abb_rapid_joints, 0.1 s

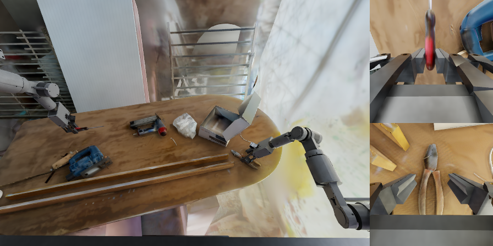R joints 114 -76 -72 -69 34 81 -55, 627 -351 28, 26 33 -91, 79 -62 0, 62. L joints -15 52 -103 62 25 33 73, 742 664 130, 20 5 -98, -95 -24 -21, 17. Torso joints 98. Base. Camera 105 -1 848, 70 1 -72, 1 -100 0
T_ROB_R: MoveAbsJ [113.7,-76.4,-71.8,-68.6,33.5,81.4,-55.3], vmax, fine, tool0;
T_ROB_R: g_MoveTo 62.4;
T_ROB_L: MoveAbsJ [-15.0,51.9,-103.5,61.9,25.4,33.5,72.7], vmax, fine, tool0;
T_ROB_L: g_MoveTo 17.5;
Set_torso [97.7];
Set_base [0.0,0.0,0.0];

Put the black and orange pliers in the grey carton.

T_ROB_R: MoveAbsJ [113.7,-76.4,-71.8,-68.2,33.5,80.9,-55.5], vmax, fine, tool0;
T_ROB_R: g_MoveTo 63.7;
T_ROB_L: g_MoveTo 0.0;
